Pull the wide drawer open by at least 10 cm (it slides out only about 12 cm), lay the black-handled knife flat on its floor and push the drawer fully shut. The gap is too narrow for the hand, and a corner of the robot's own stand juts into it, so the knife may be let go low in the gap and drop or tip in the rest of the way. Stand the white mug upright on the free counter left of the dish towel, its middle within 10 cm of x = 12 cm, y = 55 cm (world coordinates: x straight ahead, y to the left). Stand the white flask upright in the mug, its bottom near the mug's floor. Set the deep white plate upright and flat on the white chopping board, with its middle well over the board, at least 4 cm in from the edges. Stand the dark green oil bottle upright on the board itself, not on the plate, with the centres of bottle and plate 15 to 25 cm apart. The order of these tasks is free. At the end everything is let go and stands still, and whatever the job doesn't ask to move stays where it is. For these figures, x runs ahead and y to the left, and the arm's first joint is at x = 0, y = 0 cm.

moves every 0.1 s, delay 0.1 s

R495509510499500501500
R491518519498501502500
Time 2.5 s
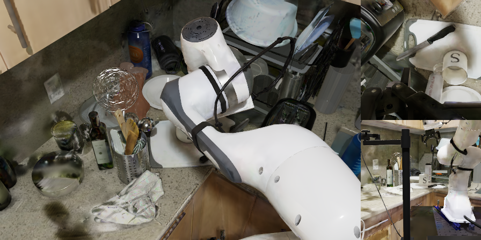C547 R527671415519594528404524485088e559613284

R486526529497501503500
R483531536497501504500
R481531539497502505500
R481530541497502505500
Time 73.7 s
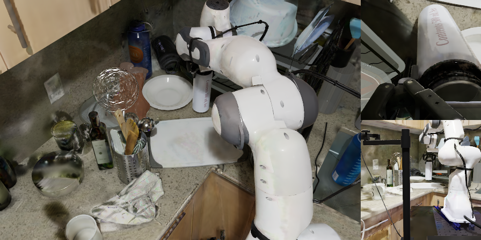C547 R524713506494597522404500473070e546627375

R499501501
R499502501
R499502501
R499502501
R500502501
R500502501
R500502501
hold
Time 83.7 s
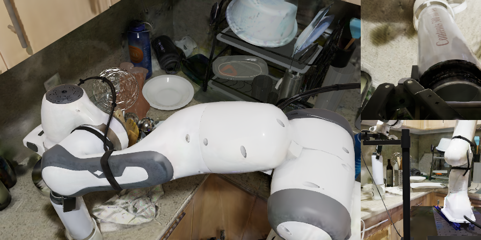C547 R429696360479597492536500407070e551605321

R497520500
R497523500
R497525500
R497527500
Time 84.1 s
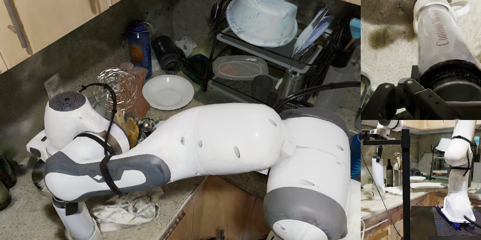C547 R429701360479597492536500407070e550605322

R497529500
R497529499
R497528499
R497524499
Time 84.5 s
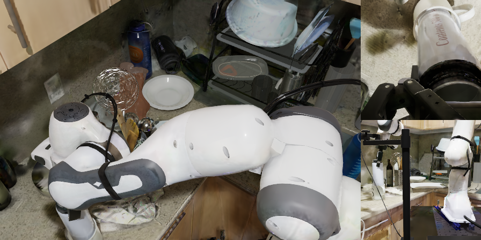C547 R429709360479597492536500407070e548606323

R497517499
R496514499
R496512499
R496512498
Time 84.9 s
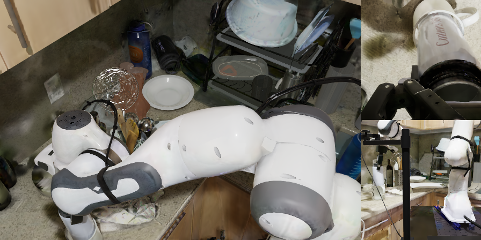C547 R429714361479597492536500407070e546606324

R497512498
R497513498
R497513498
R497511499
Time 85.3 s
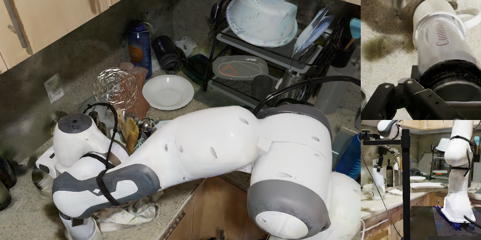C547 R429717361479597492536500407070e545607325

R497508498
R497505498
R497503498
R497502498
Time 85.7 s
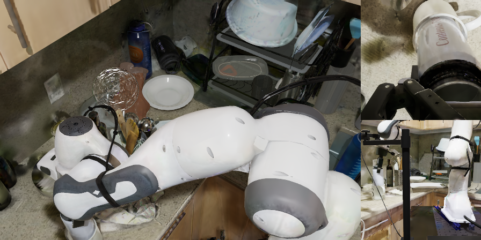C547 R429719361479597492536500407070e544607326

R497502498
R497502499
R497502499499500500519
R497501499499500500519
R497500499500500500519
R498500500500500499512
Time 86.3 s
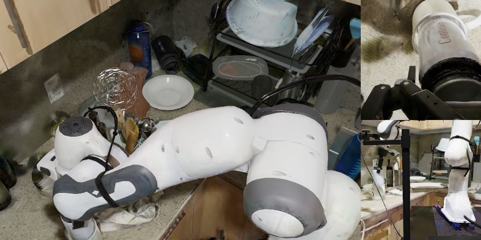C547 R429719360479597491536500407081e543607326

hold
R500502500
R501502500
R501502500
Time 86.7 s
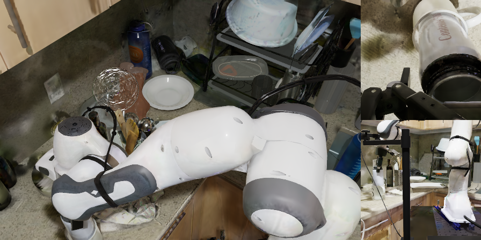C547 R428719360479597491536500407088e543607326

hold
R502500501
R502500501
R503499501
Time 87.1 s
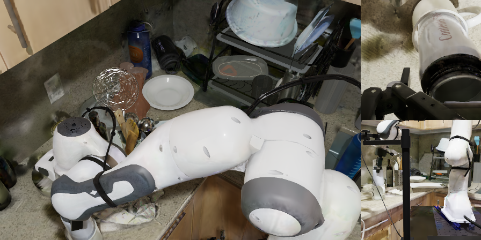C547 R428719360479597491537499407088e543607326

R503499500
R502499500
R502499500
hold
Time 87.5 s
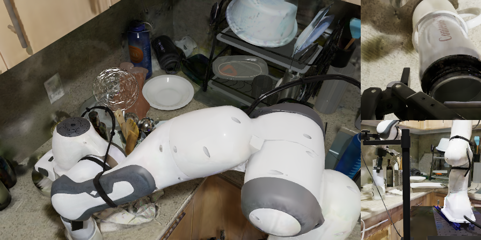C547 R428719360480597491537499407088e543607326

hold
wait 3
R501480500
R501461500
R505445502500501501500
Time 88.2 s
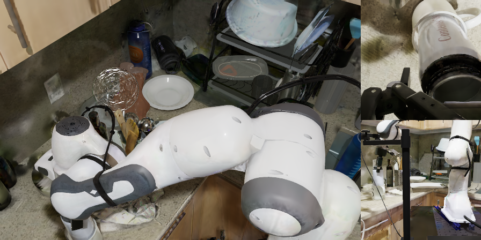C547 R428718360480598491536499407088e543607326

R509437504500502502500
R523452510499506504500
R534470515498509505500
R543487518496512506500
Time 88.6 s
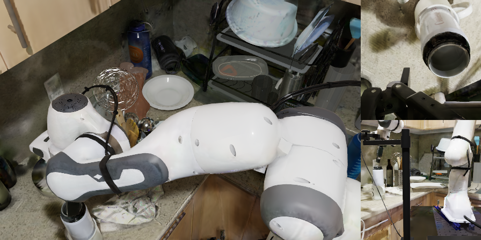C547 R430701362478597492534499406088e551605322

R548497518495513506500
R551501518495513507500
R550500518496512508500
R550499518497511509500
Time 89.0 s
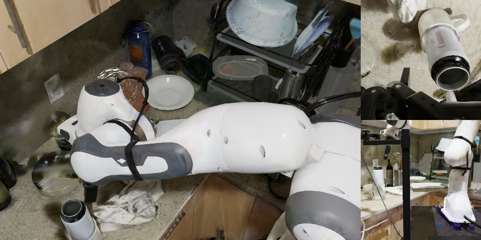C547 R442699369474596490520495402088e560605318

R549499519498511510500
R548499520499512510500
R546500521499513511500
R545501523499514511500
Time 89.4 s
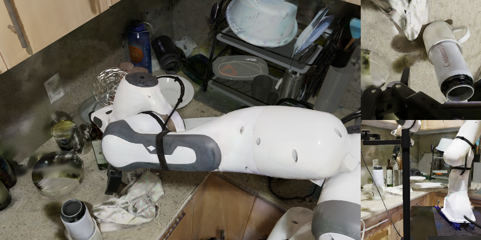C547 R456697375468594489508491401088e570606313

R544502524499514511500
R543504527499515510500
R542505528499516510500
R540507530499518510460
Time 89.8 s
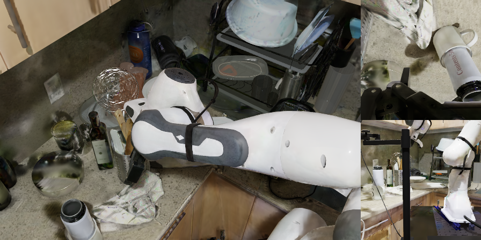C547 R469697383460591491493487401088e577607308

R539509532499519510460
R538510534499520510460
R537511535499521510460
R535513536498523510463
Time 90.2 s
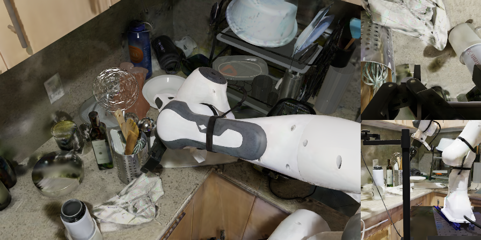C547 R480699392452588495476481405060e581609305

R534514537498524509474
R533516538498525508484
R532517540497526508494
R531518541497527508500
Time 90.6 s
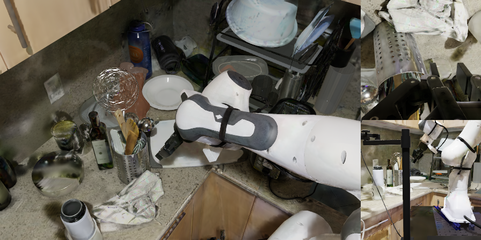C547 R489702402445583502457474413028e582609304

R531520543496527507500
R532522544496527506500e483493515
R532522545495528506500e481492518
R532523546495528506500
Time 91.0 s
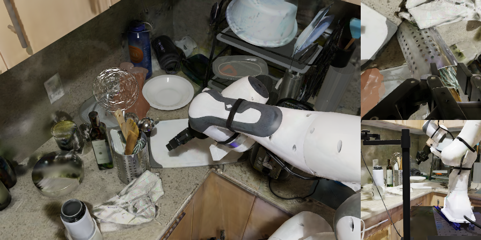C547 R496706413440579512440465428028e581608307

R532523547495527505500
R530523549495526505500
R529522551496526505500
R526523553496525505500
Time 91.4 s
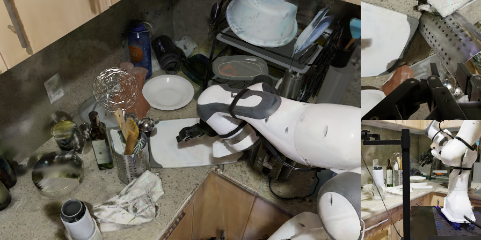C547 R504710424438575522427455449028e577607313

R523525554496524505500
R521526555496523504500
R520527556497523504500
R518528557497522503500
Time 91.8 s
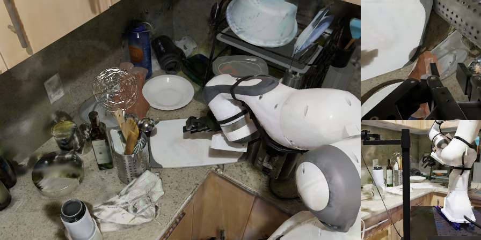C547 R509714437437571531422444471028e571606323

R517529557497522503500
R515530557497521503500
R513531556496520503500
R511531555496519504500
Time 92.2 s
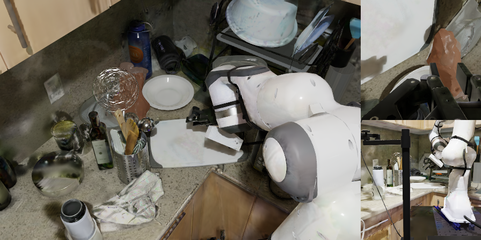C547 R511719451439568541423437491028e561606335

R509531555496518505500
R508531555496519505500
R508532554496519506500
R508534553494521507500
